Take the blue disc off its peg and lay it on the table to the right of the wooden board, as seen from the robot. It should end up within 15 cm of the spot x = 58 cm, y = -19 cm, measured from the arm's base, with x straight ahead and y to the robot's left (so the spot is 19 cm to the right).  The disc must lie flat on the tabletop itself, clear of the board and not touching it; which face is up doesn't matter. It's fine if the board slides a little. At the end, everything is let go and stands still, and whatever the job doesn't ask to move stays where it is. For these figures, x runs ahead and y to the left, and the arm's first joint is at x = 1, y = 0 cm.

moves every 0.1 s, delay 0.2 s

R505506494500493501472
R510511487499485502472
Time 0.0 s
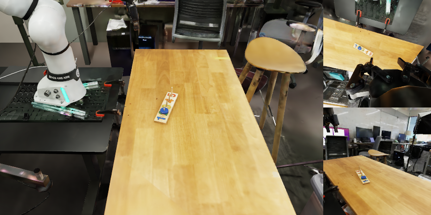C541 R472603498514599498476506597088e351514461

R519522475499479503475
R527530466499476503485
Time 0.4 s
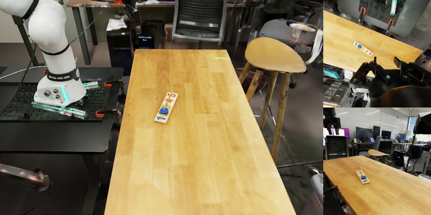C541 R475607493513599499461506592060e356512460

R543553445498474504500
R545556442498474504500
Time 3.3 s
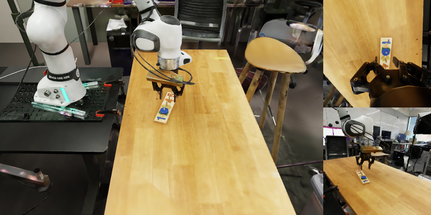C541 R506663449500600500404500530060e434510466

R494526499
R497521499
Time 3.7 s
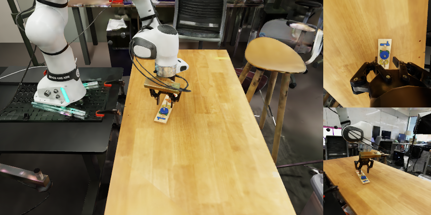C541 R504671448500600500404500529060e440514466

R501509499
R502509499
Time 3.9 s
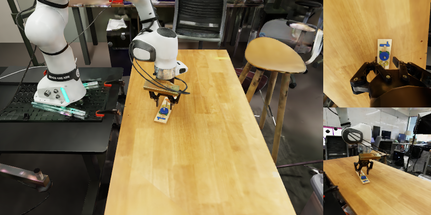C541 R504673448499600500404499529060e441515466

R502509499
R502511499
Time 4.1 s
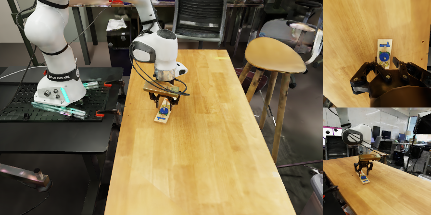C541 R503674448499600500404499529060e442515465

R501510499
R501507499
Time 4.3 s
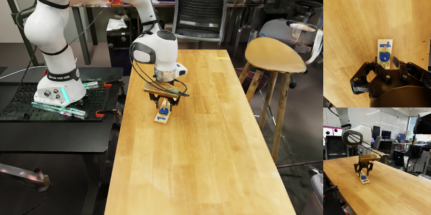C541 R504675448500600500404500529060e443516465

R501504499
R502502500
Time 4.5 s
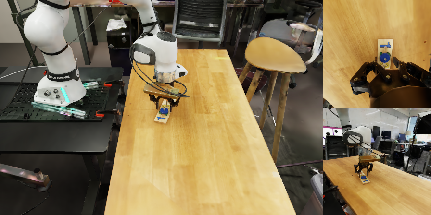C541 R503677448499600500404499529060e444517465

hold
hold
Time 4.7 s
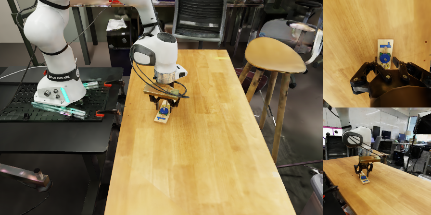C541 R504677448499600500404499529060e444517465

hold
hold
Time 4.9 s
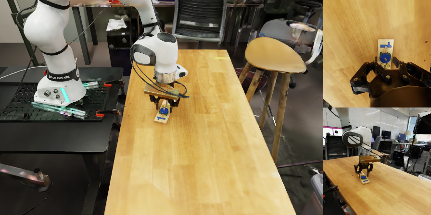C541 R504677448500600500404500529060e445517465

hold
R499501500
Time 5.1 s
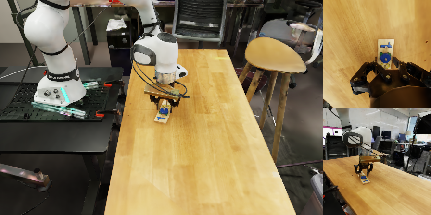C541 R504677448500600500404500529060e445517465

hold
R499501500
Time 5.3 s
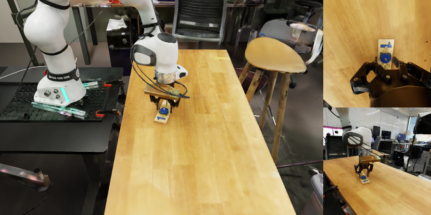C541 R504678448499600500404499529060e445517465

R499501500
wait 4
R499500500500500499460
R499500500500500499460
